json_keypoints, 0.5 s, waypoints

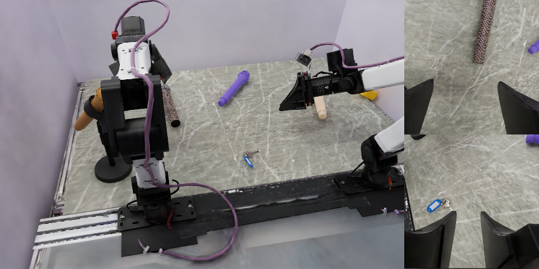R 245 -117 130, 32 90 -31, 84 -42 -34, 34. L 312 289 202, 73 -2 -69, 26 -92 30, 87. Camera -489 273 687, 75 -13 -65, -18 -98 -1
{"right": {"points": [206.7, -224.0, 167.0, 222.5, -105.2, 139.2, 268.2, -127.9, 120.9]}, "left": {"points": [224.2, 291.1, 284.0, 325.3, 239.5, 217.7, 297.8, 338.3, 185.9]}}

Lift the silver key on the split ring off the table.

{"right": {"points": [222.6, -157.9, 128.8, 174.0, -54.9, 82.4, 226.5, -45.3, 79.6]}}
